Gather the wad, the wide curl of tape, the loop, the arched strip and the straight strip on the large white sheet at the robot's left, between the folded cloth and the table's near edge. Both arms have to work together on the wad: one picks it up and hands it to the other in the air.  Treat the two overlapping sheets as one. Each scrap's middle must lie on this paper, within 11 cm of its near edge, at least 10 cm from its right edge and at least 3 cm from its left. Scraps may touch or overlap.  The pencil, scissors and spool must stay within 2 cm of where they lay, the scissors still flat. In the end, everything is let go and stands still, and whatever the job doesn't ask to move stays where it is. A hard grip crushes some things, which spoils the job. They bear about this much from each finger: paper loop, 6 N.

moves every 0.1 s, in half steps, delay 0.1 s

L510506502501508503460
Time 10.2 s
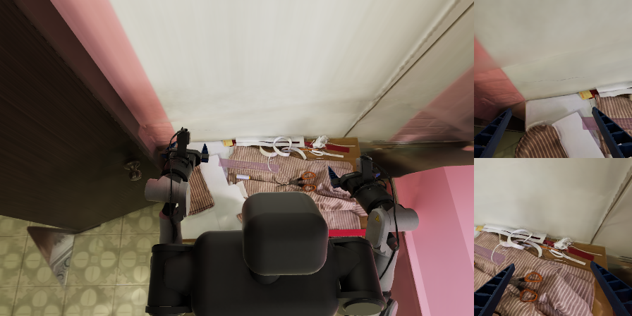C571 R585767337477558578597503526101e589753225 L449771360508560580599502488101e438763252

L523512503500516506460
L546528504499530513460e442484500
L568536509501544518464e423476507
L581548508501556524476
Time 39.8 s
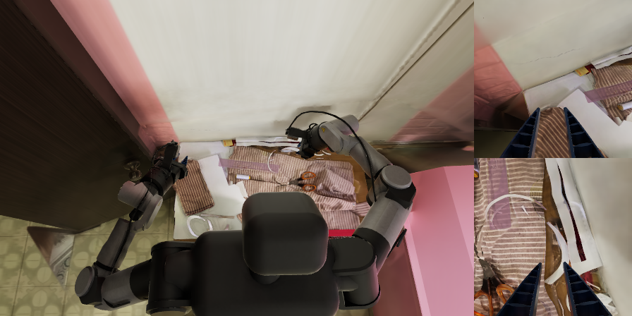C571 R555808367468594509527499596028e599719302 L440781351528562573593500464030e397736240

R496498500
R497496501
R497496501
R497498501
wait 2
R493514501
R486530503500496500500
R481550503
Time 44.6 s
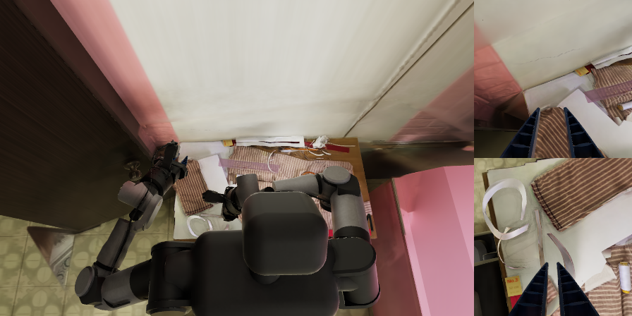C571 R473805302466594505514500599011e563735305 L440781351528562573593500464030e397736240

R448566452
R483570478e479516483
R504560500e497508492
R503540499
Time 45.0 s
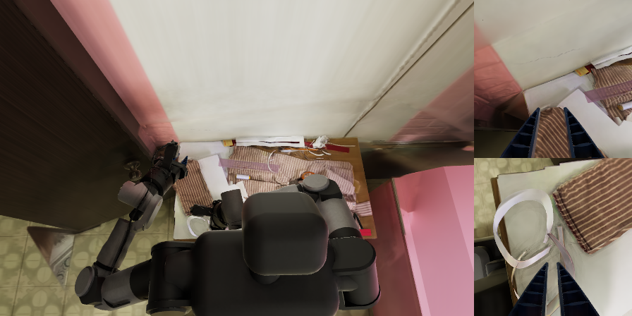C571 R467817296466594504513500599011e553740301 L440781351528562573593500464030e397736240

R498518499
R501508498
R503506499
R503506499
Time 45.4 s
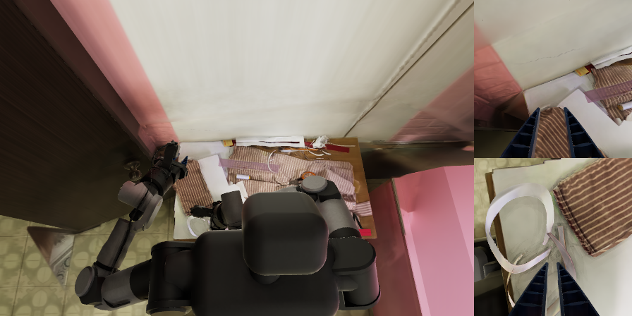C571 R466819296466594504513500599011e553740300 L440781351528562573593500464030e397736240

R504506500
R504504500
R504504500
R504504500
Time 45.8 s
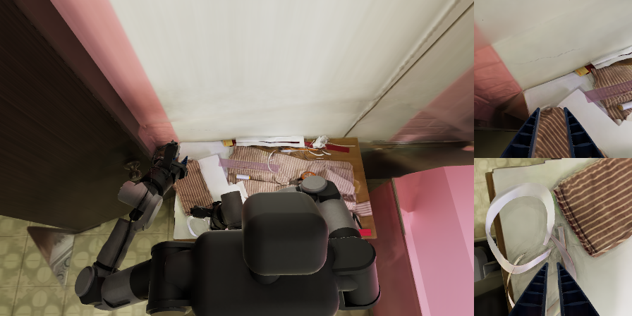C571 R466819296466594504513500599011e553741300 L440781351528562573593500464030e397736240

R502502501
R502502501
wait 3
R500500500500500500517
R500500500500500500517
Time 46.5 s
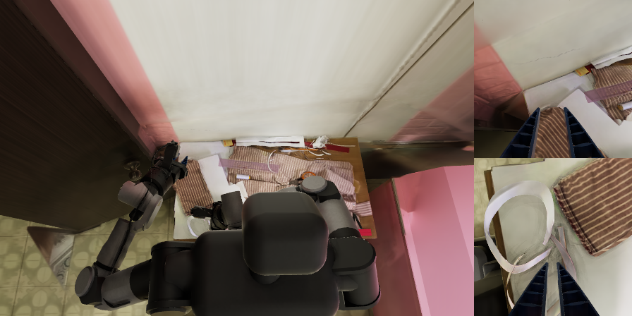C571 R467820296467594505513500599017e553741300 L440781351528562573593500464030e397736240

R496496500499498502510
R494496500
R496496500
R497496501
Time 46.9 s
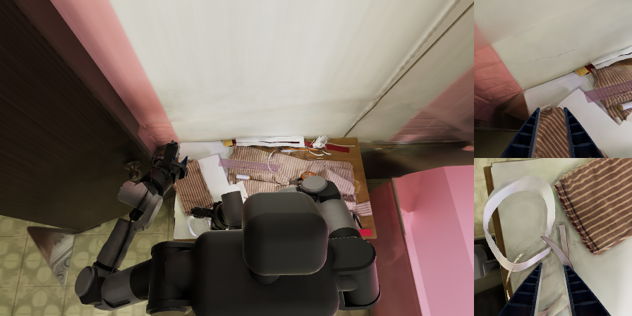C571 R467820296467594504512500599027e553741300 L440781351528562573593500464030e397736240

R497496501
R504482500
R510468498
R524434499501500503500
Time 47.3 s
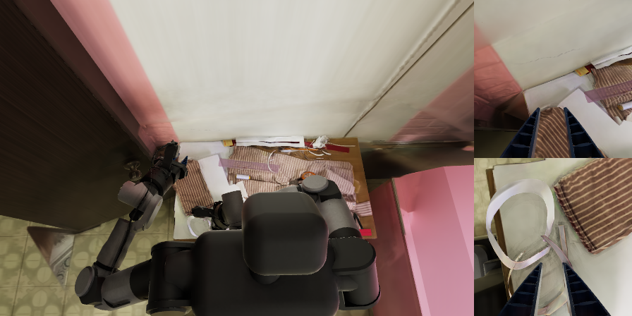C571 R468817296466594504512500599027e557739302 L440781351528562573593500464030e397736240

R537406500
R557418539504496528525
R573440574504494552525
R602472594503498555514
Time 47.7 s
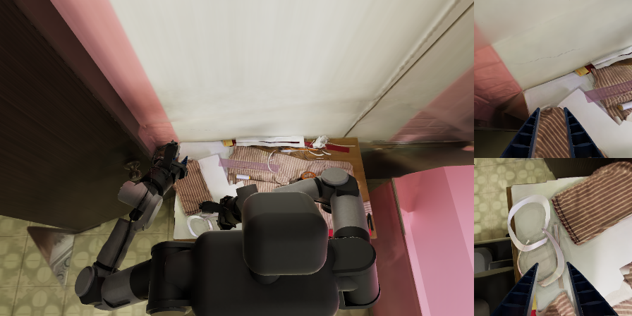C571 R477801303448585505509500600049e574733304 L440781351528562573593500464030e397736240

R566490556501500533500
R561500551500500530500
R536490539500496530500
R563506557502506522500
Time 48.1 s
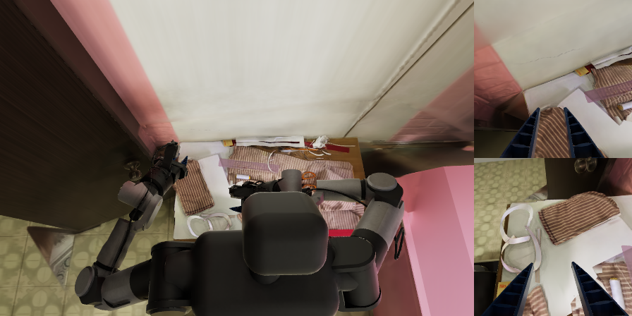C571 R489798314427568504506501600051e598725299 L440781351528562573593500464030e397736240

R545496547503506523500
R549512553504512510500
R538508540502508510500e529544445
R533498529502504516500e538580410
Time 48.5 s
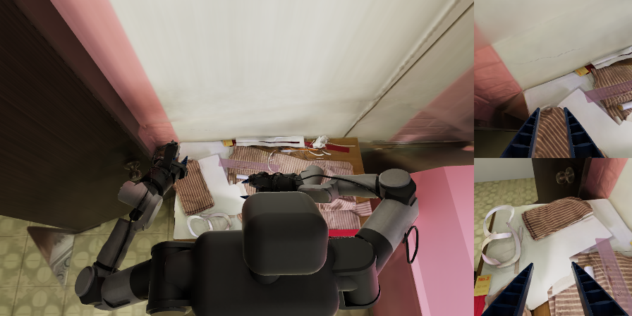C571 R496798322420559508508498600051e605721295 L440781351528562573593500464030e397736240

R528492522497506518500e528564423
R560496553499524523500e529564404
R586496584505538530500
R609510591503556525500
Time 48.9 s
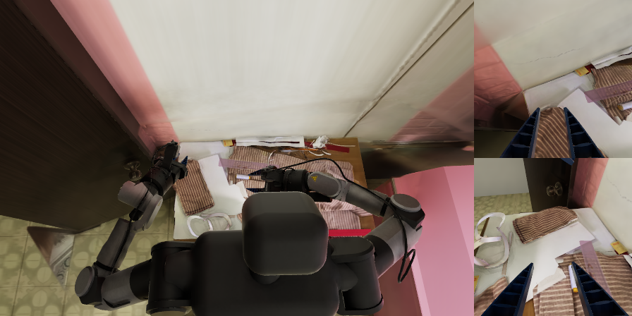C571 R507795334413544520521497598051e610733278 L440781351528562573593500464030e397736240

R610512589499566517500
R602512577499570508500
R596512570498572504500
R588510560497570503500
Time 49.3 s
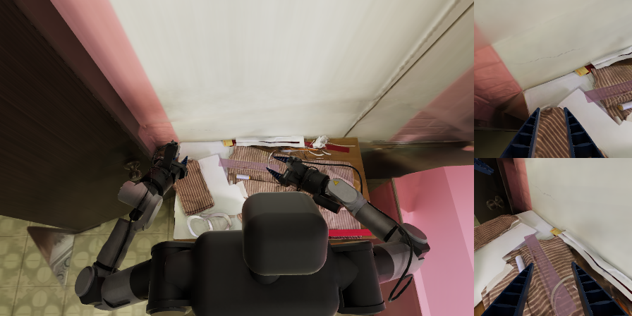C571 R528797352430537561566499575051e612740263 L440781351528562573593500464030e397736240

R588512560497568501500
R582518552493566501500
R579518550490568504500e482512527
R574518546489566506500e469524528
